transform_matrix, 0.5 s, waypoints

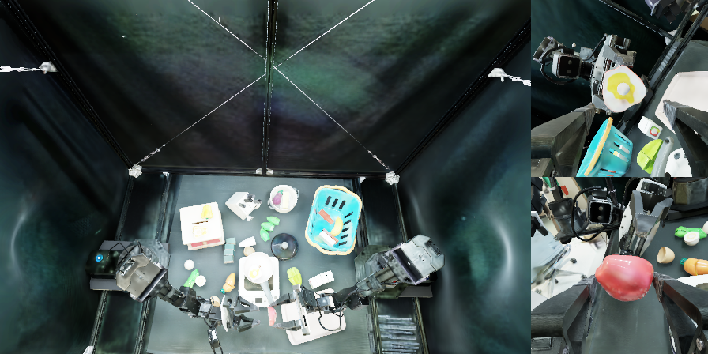R -170 -40 173, -20 97 -14, 95 16 -26, 54. L -171 15 157, -12 -98 15, -49 -7 -87, 68. Camera -204 12 1250, 45 -1 -89, 2 -100 2
right matrix: 0.226 0.954 -0.198 -0.170 0.185 0.157 0.970 -0.040 0.956 -0.256 -0.141 0.173; gripper: 0.054
left matrix: -0.863 -0.489 -0.124 -0.171 0.182 -0.073 -0.981 0.015 0.470 -0.869 0.152 0.157; gripper: 0.068

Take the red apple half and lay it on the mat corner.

right matrix: 0.236 0.951 -0.197 -0.170 0.179 0.157 0.971 -0.040 0.955 -0.265 -0.133 0.176; gripper: 0.040
left matrix: -0.861 -0.493 -0.125 -0.170 0.186 -0.077 -0.980 0.008 0.473 -0.867 0.158 0.158
